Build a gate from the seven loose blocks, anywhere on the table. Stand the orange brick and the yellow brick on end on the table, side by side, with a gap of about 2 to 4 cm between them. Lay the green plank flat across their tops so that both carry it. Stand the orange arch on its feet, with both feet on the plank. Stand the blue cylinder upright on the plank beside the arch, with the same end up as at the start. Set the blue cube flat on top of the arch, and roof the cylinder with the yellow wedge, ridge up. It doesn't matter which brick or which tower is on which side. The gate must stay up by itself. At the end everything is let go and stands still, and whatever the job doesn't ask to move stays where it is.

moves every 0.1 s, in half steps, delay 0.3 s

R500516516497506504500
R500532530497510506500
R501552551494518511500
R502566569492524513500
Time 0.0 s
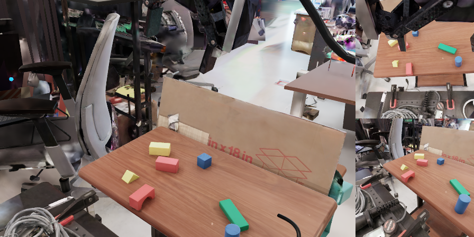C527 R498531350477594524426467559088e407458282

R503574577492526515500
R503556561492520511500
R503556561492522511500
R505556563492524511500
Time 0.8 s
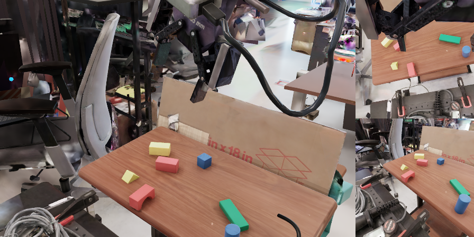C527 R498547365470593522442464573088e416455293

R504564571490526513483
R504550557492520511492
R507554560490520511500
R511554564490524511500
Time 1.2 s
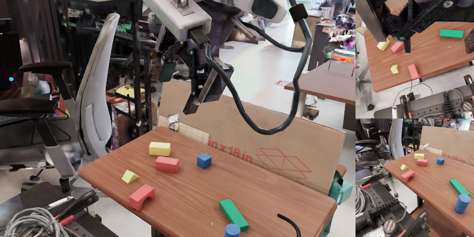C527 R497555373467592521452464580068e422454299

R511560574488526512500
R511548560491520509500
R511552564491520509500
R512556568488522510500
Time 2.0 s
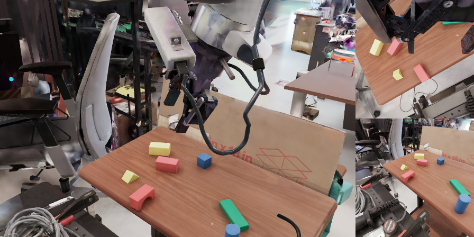C527 R496572389461590520472468591068e434456316

R513564577488526512500
R511552562491520509500
R513556565488520510500
R512560568486522510500
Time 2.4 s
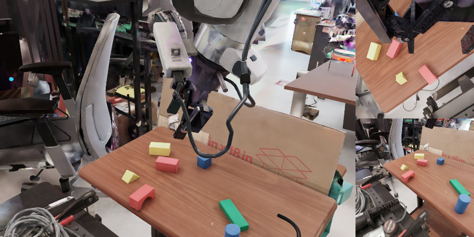C527 R497580396458589519483472594068e440459325

R511564576486526512500
R511552564489520508500
R511558566489520508500
R512562570486522510500
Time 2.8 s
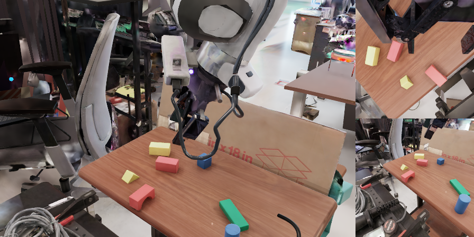C527 R497589404455587518493476597068e445463334

R511566578486524512500
R511554564488520510500
R509558566486520510500
R508562570486522512500
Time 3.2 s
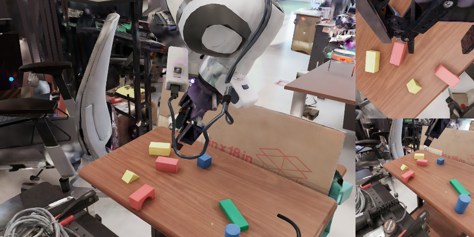C527 R497597412452586517503482598068e450469343

R505566578484524514500
R505552563488518512500
R501554561488518512500
R500548557488516512500
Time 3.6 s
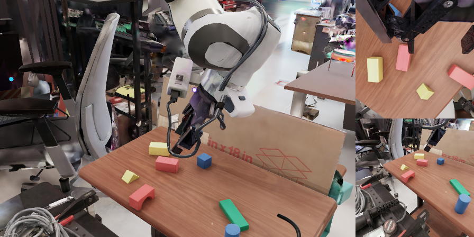C527 R498606421450585517513488598068e454477351

R500544555488516514500
R498540552488514512500
R499534546490514511500
R499526536493510509500
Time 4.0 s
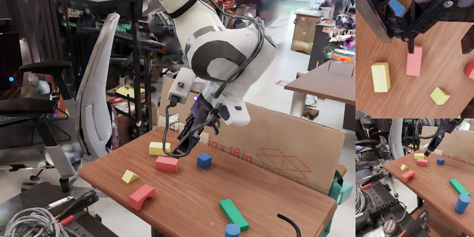C527 R498614428448584516521494598068e457484357

R494520527495508509500
R491514521497506508500
R488512516497504508500
R486512514497504506500
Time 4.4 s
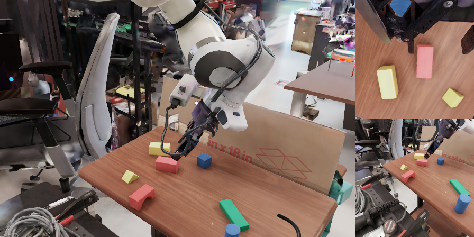C527 R498619432447584515525498597068e459490361

R484514514497504506500
R484514516497504506500
R488512514499504504500
R492508513
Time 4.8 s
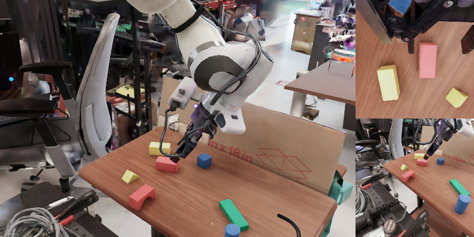C527 R497621433446583515526499597068e460492362

R496504512
R498502512
R500500512
R500500512
